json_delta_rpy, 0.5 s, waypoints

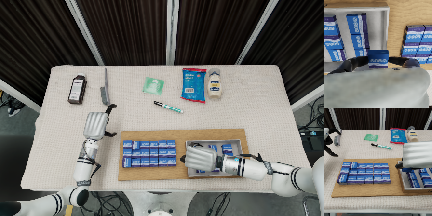R 336 -126 84, 27 5 -96, -2 100 5, 33, tips -3 97 119, -14 128 140, -19 78 87, -34 80 74, -52 78 70. L 480 196 90, 41 -56 -72, 85 -4 52, 105, tips 9 67 142, 20 161 140, 24 79 86, 38 78 74, 53 77 64. Camera 198 -2 873, 40 0 -92, 1 -100 0

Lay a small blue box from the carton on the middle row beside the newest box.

{"right": {"position": {"x": 4.5, "y": 178.6, "z": -3.2}, "rotation": {"roll": 6.1, "pitch": 0.6, "yaw": 0.5}, "grip": 0.09, "thumb": {"thumb_x": 0.0, "thumb_y": -0.1, "thumb_z": 0.1}}}
